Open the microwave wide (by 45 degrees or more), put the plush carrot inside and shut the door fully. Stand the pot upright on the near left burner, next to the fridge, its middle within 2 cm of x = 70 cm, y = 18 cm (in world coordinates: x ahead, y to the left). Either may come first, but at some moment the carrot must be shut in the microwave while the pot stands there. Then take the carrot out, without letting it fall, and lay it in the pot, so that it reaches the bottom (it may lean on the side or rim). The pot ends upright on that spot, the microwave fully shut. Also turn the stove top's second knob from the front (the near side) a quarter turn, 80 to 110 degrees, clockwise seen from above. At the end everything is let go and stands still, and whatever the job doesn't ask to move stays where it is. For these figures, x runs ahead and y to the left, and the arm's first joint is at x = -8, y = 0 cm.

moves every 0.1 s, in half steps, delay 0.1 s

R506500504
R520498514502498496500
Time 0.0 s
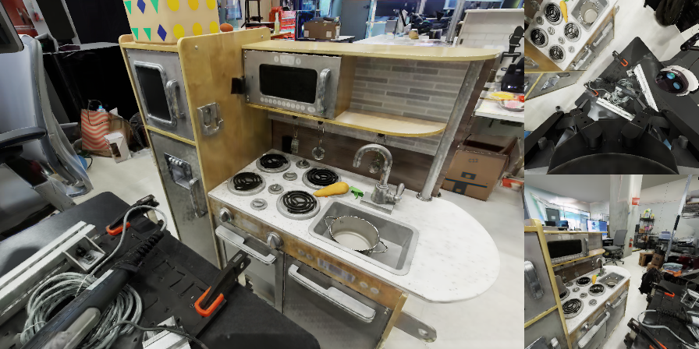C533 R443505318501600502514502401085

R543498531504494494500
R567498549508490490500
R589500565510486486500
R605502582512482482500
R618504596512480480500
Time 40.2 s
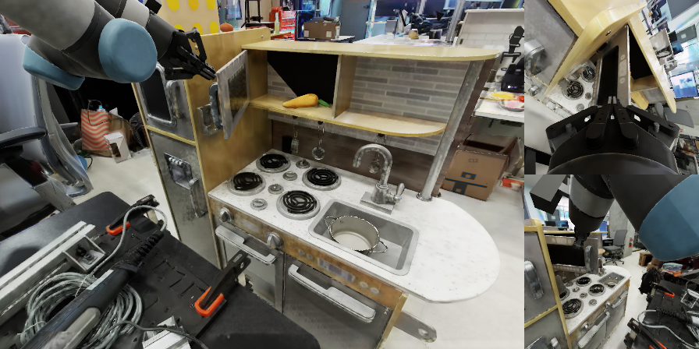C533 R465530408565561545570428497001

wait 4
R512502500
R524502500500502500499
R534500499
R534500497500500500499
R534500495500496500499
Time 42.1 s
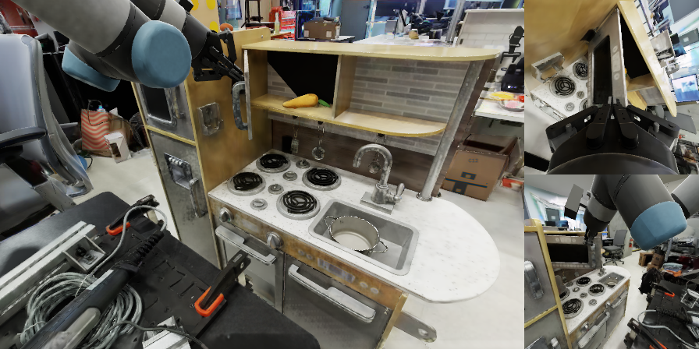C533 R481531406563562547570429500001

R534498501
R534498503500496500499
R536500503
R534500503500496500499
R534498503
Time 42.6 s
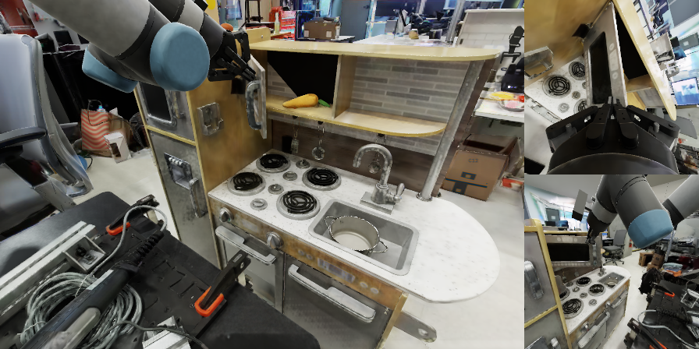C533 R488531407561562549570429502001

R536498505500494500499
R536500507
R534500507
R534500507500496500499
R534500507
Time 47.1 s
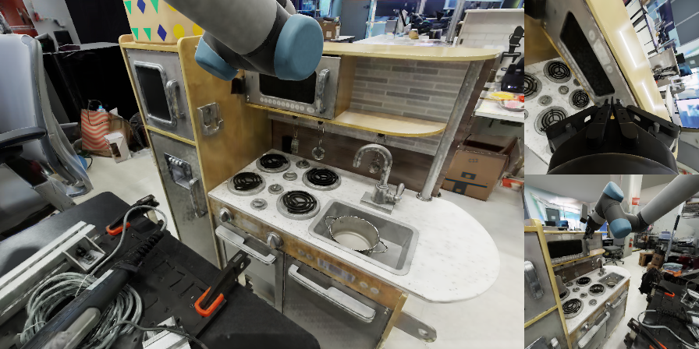C533 R524530422551562559569429515008

R488468482500500500506
R494478488
R498488494
R500494498
R500494498
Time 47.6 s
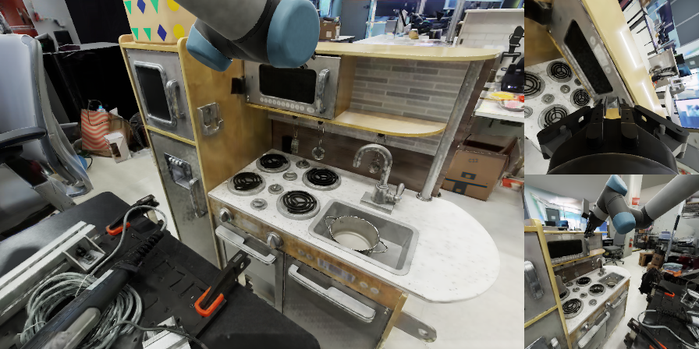C533 R522526419551562559569429515021

R500496498
R502498498
R500498500
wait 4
R500508502500502502500
R500534508500506512500
R496572516498512526500
R492614522495520540500
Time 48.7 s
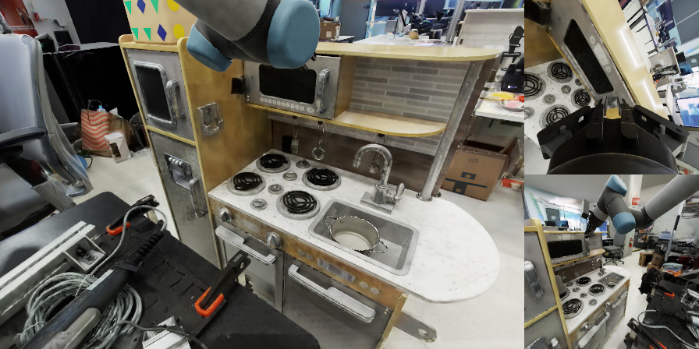C533 R522528419550564558572432514021

R484648524491528550500
R476672522487536556500
R464686517483540558500
R454694511479544558500
R446692503475546556500
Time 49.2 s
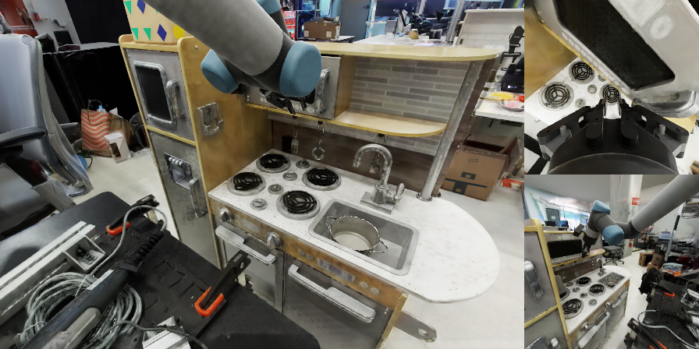C533 R517562424532585541594466497021

R440684495473548550500
R438670487471546544500
R438650483471542536500
R444624481474536530500
R454594483480528522500
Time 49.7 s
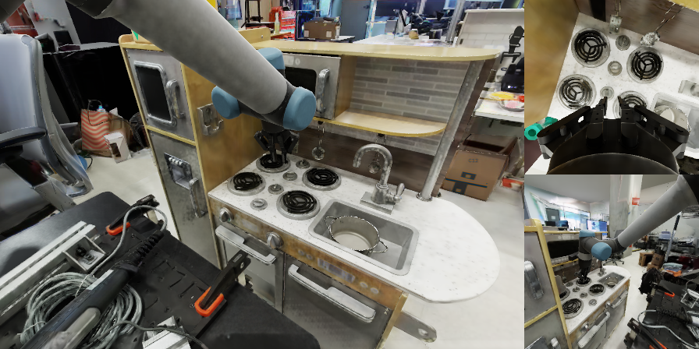C533 R504599422510598515594496467021

R470562488486518514500
R486532494494508506500
R494516498
R496510500
R496510498
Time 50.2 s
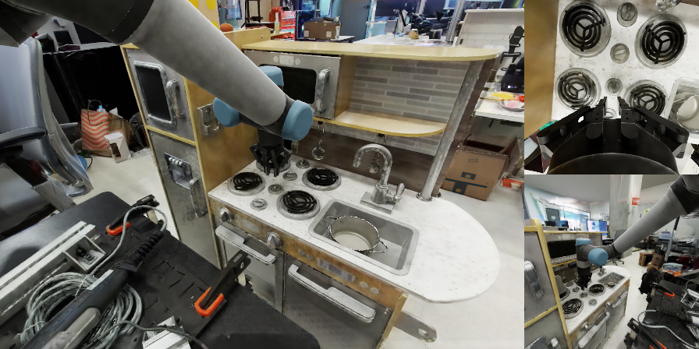C533 R500608420503600507591500458021

R498510498
R498506498
R498504500
hold
hold
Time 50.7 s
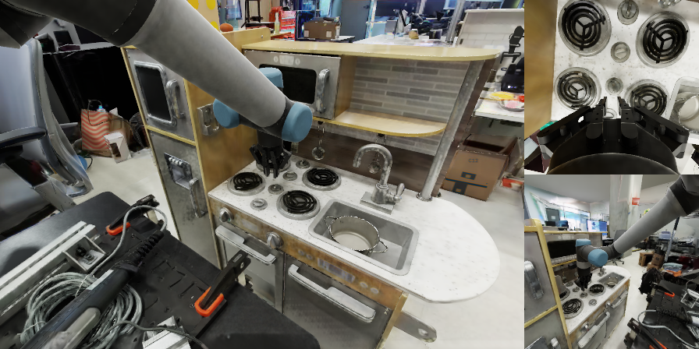C533 R499609420503600506591500457021

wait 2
R504510504496494500500
R508520510494490502500
R512528514492486502500
R512528514494486504500
R510530512494488502500
R508530510496492502500
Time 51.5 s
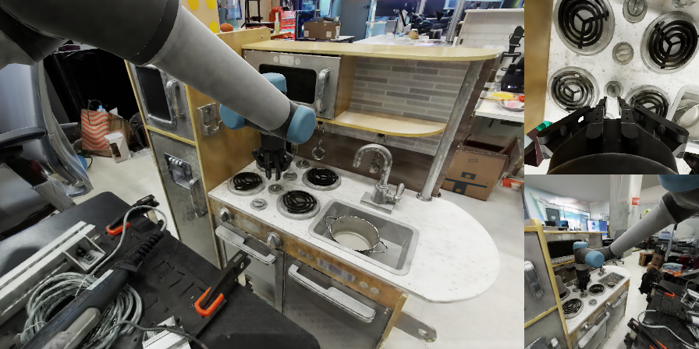C533 R501614422501600502594500465021

R506530510496494502500
R506528508498492502500
R506522506498494502500
R504516502
R502512502
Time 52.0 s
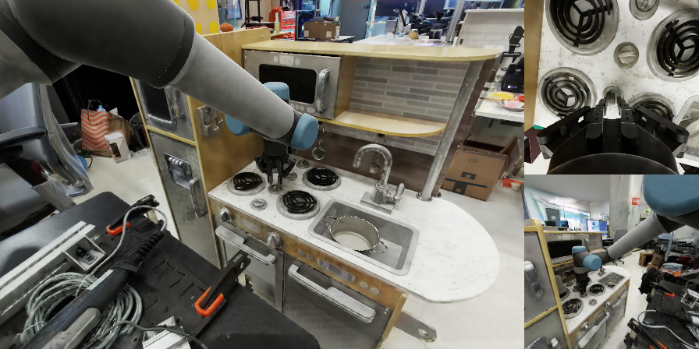C533 R502620424500600500595500469021

R500514500
R502512500
R502508502
R502504502
R502504500
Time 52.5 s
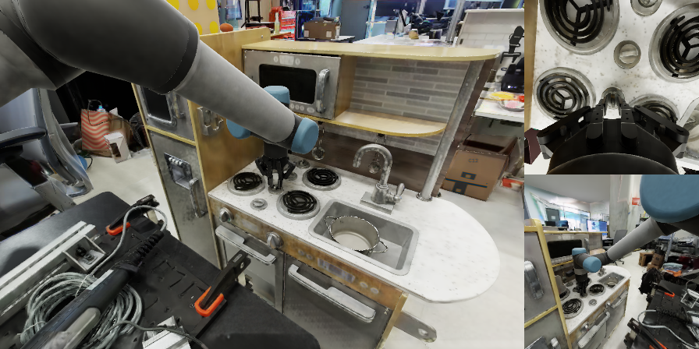C533 R502622424500600500595500469021

R500502500500500500492
R500502500500500500492
R500500500500500500492
hold
hold
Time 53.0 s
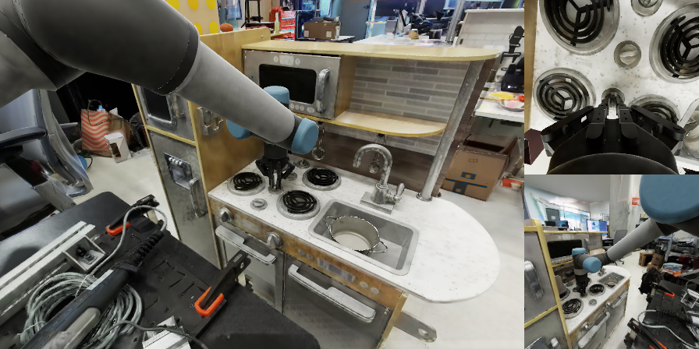C533 R502622424500600500595500469013

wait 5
R502500500500522500500
R502500500500544500500
R500500500500572500500
R500500498500584500500
R500500498500594500500
R500500498500594500500
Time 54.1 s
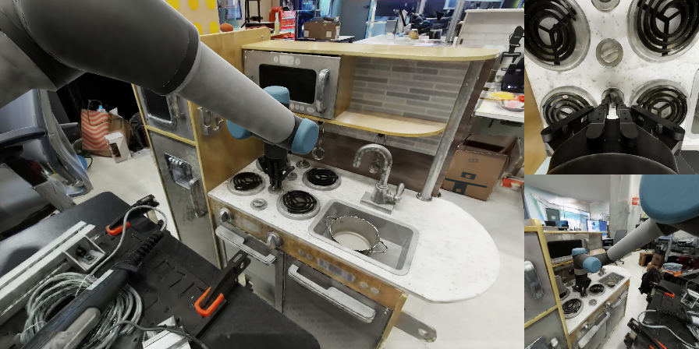C533 R503622424500600500573500431013

R498500498500594500500
R498500498500592500500
R498500498500588500500
R498500498500582502500
R498500498500570502500
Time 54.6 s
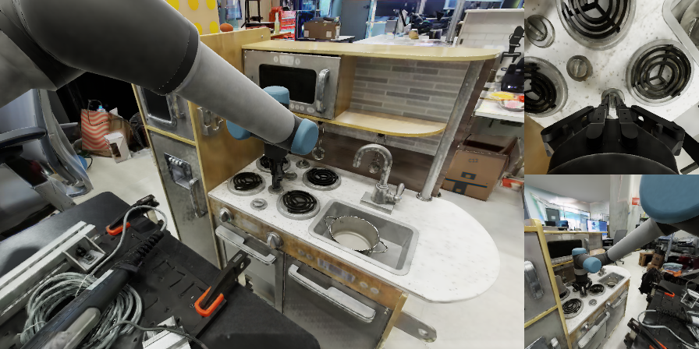C533 R503622424500600500516500401013

R496500500500562502500
R498500500498548500500
R498500500498538500500
R498500500500524500500
R496500500500516500500
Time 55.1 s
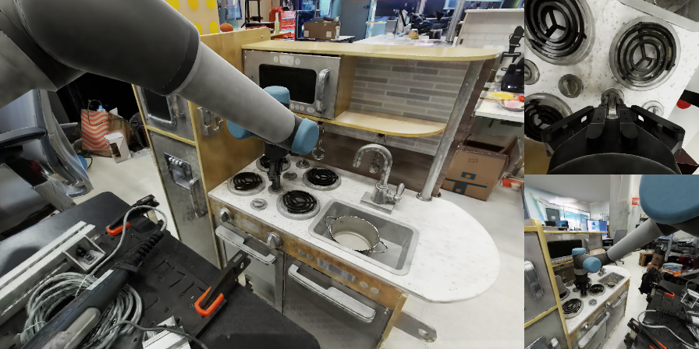C533 R503622424500600500469500405013

R496496500500508500500
R498490500
R498480500
R498468502
R498460502
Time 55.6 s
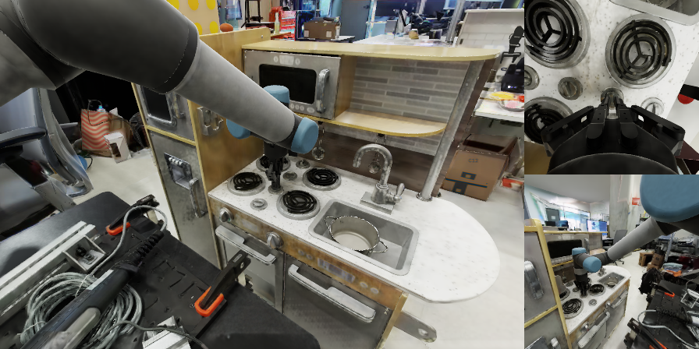C533 R503621424500600500464500407013

R500464502
R498464500500500500506
R496462500500500500506
R496456498500500500506
R496456498
